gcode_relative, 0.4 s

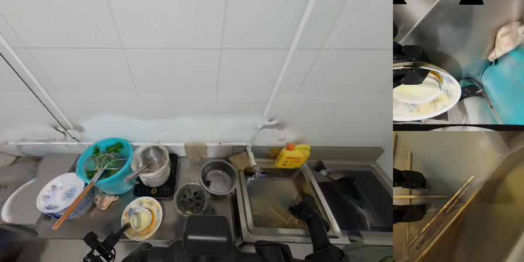R 361 -674 -111, 26 -26 -93, -72 -70 0, 29. L 188 448 67, 68 -16 -71, 50 -61 62, 11. Camera -42 22 1163, 68 3 -73, 4 -100 0

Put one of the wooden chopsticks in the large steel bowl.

T1 G91 G1 X-0.2 Y-0.4 Z-1.9 A0.1 B0.1 C-0.1 S0.0
T2 G91 G1 X0.0 Y0.0 Z0.0 A0.0 B0.0 C0.0 S0.0
